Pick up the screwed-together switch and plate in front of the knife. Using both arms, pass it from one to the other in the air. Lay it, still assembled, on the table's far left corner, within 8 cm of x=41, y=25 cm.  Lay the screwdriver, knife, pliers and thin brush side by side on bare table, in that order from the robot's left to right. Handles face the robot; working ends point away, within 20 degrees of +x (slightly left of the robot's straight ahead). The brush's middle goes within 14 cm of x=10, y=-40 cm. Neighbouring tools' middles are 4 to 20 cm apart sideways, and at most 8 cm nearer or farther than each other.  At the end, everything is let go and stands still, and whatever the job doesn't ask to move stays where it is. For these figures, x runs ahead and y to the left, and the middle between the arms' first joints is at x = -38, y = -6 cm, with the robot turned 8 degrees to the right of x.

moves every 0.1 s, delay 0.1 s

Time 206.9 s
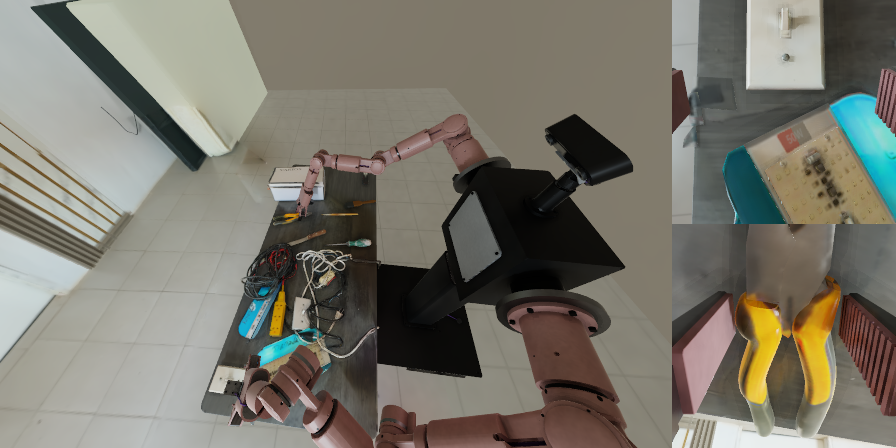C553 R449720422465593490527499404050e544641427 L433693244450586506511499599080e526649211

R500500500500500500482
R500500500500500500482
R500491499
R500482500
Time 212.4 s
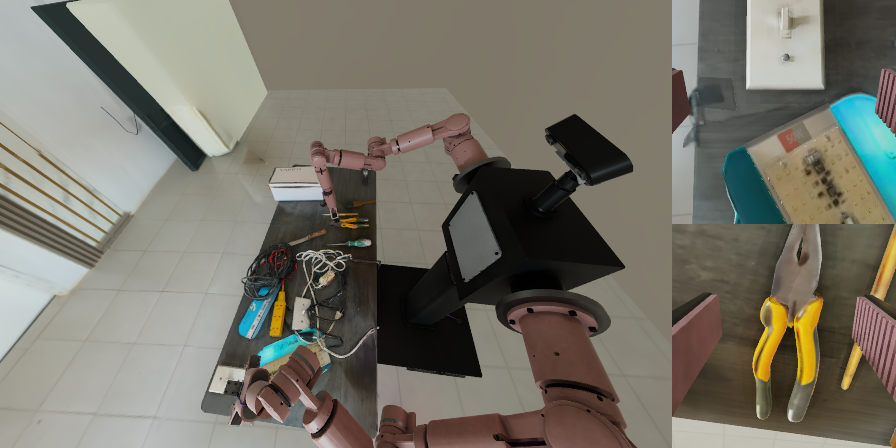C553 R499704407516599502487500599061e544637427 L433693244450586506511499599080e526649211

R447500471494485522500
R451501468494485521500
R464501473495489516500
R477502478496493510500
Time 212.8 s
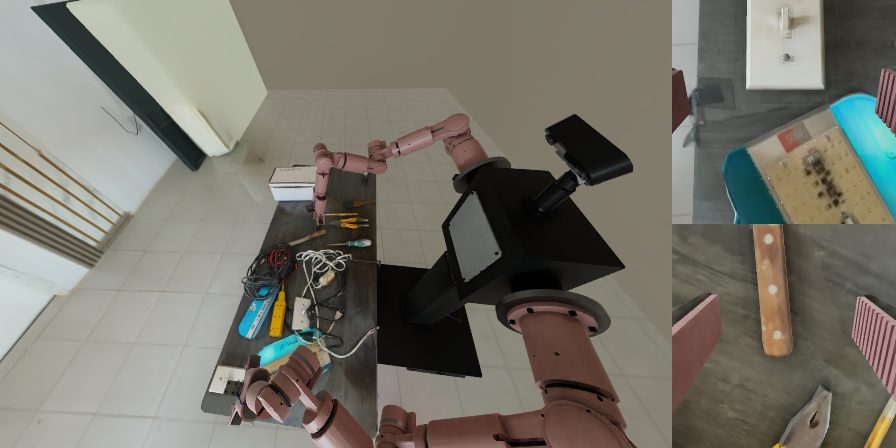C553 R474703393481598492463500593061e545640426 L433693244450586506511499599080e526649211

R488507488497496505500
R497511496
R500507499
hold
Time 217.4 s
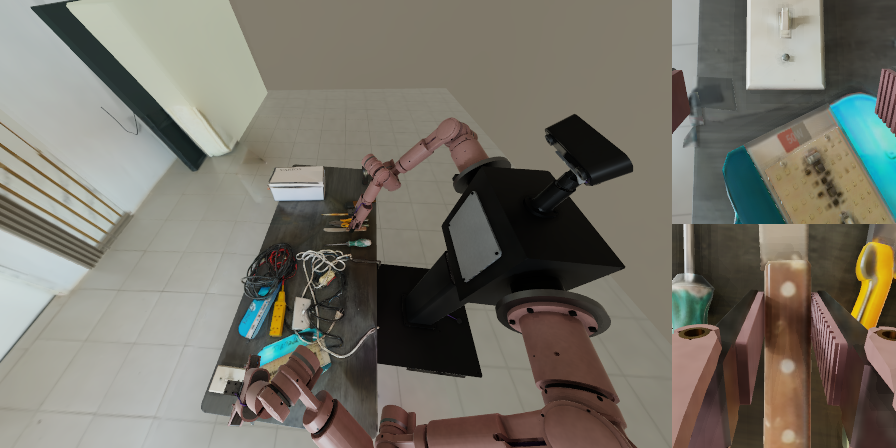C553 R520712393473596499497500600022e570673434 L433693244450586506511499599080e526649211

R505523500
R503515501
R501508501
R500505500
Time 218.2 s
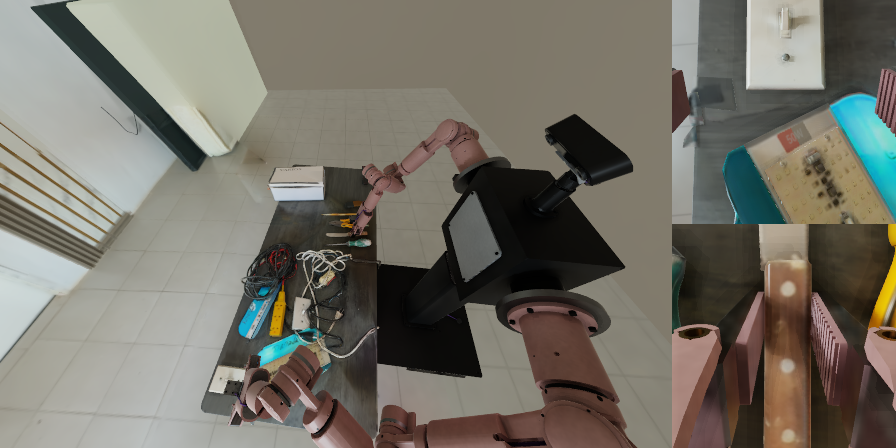C553 R521720393474596499497500600022e575676435 L433693244450586506511499599080e526649211

R500500500500500500514
R500500500500500500513
R500500500500500500510
hold
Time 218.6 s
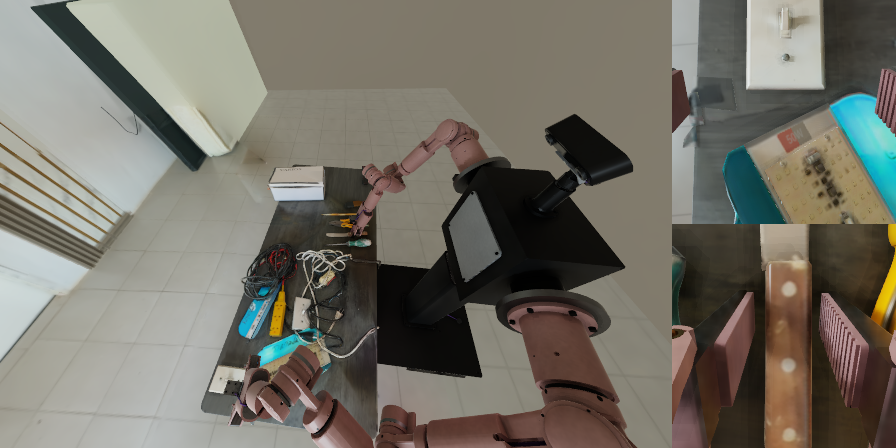C553 R521720393474596499497500600033e575676435 L433693244450586506511499599080e526649211

hold
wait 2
R500495500
R500490500
R500478500
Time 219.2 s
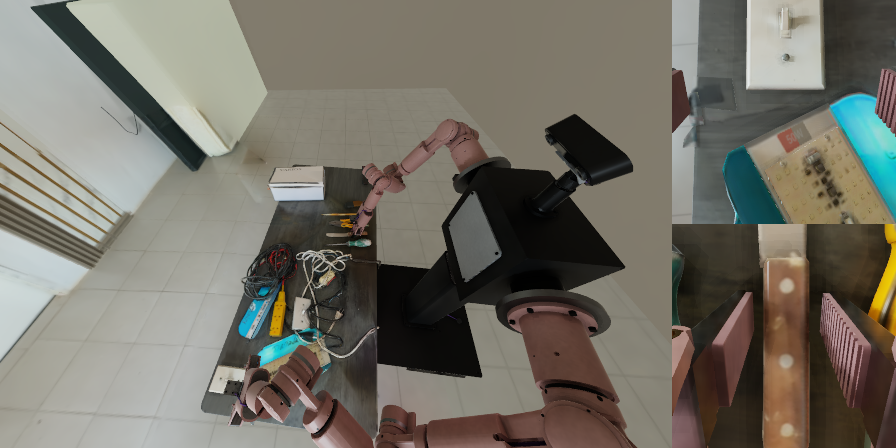C553 R522718394474596499497500600033e573675435 L433693244450586506511499599080e526649211

R500467501
R501461505
R503459509
R504462512
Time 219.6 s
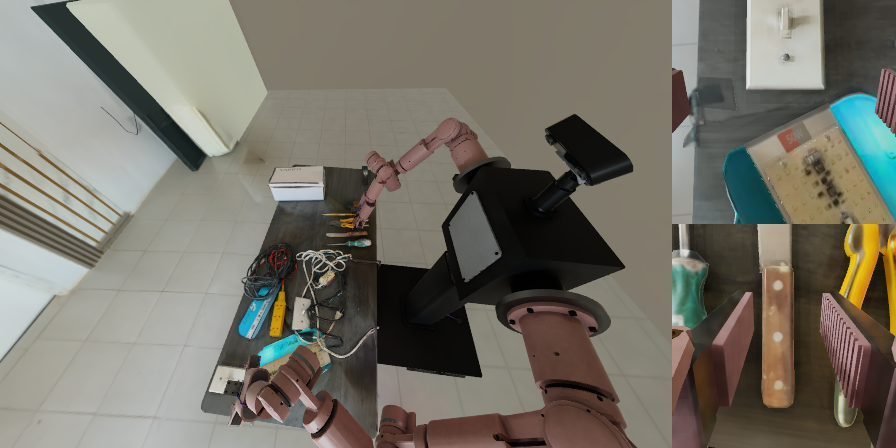C553 R523702396474597499497500600033e566670433 L433693244450586506511499599080e526649211

R505464515
R503474512
R501485506e488488510
R501493503e493492510
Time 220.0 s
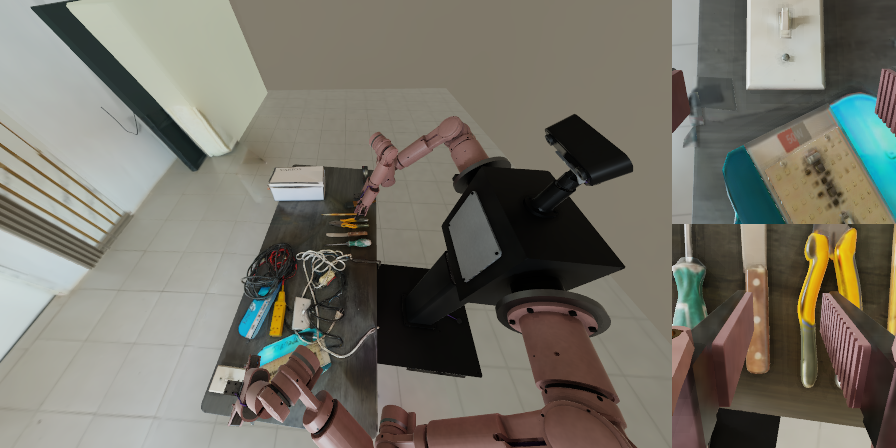C553 R525692400474596499497501600033e560664433 L433693244450586506511499599080e526649211

R499498502
hold
hold
hold
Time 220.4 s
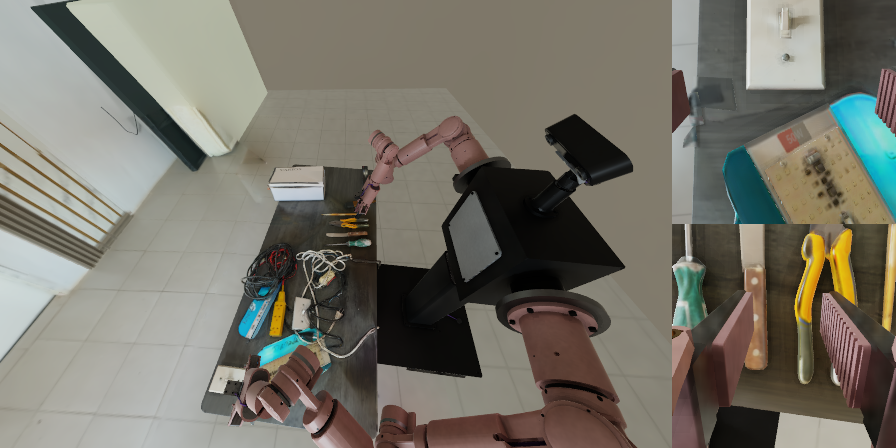C553 R525690401473596499497500600033e558662435 L433693244450586506511499599080e526649211

hold
hold
hold
hold
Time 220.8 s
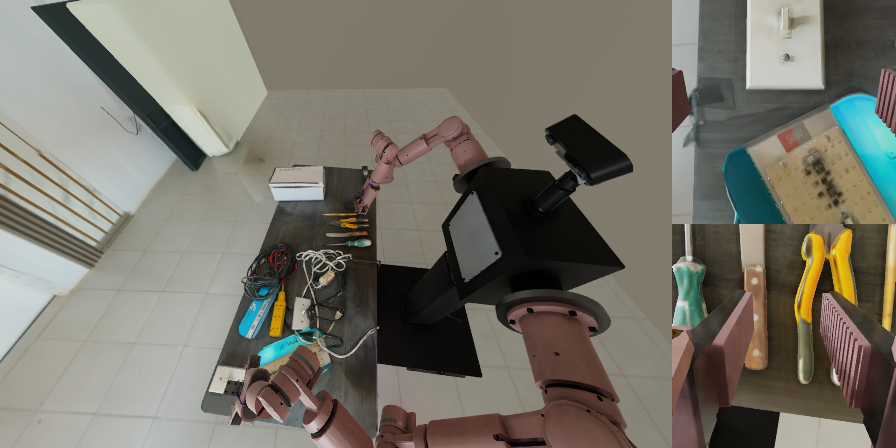C553 R525690401473596499497500600033e558662435 L433693244450586506511499599080e526649211

hold
hold
hold
hold
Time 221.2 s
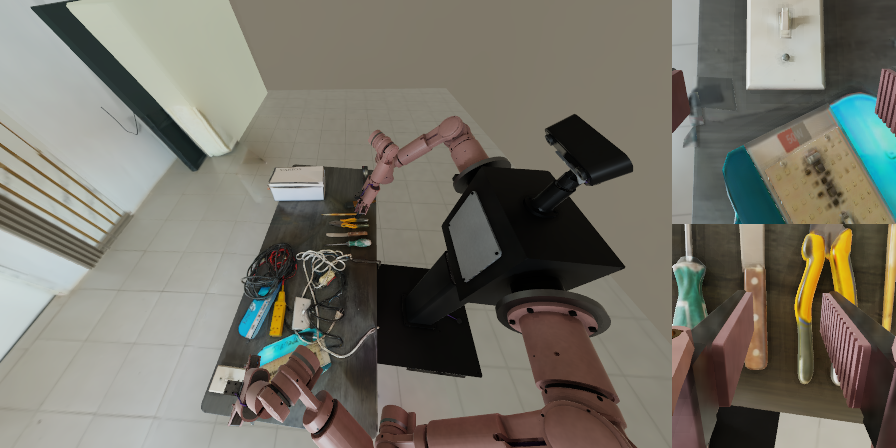C553 R525690401473596499497500600033e558662435 L433693244450586506511499599080e526649211

hold
hold
hold
hold
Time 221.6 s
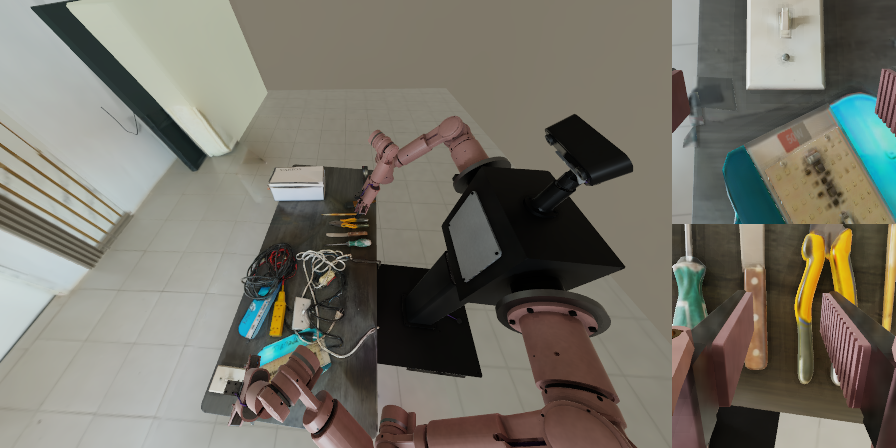C553 R525690401473596499497500600033e558662435 L433693244450586506511499599080e526649211

done
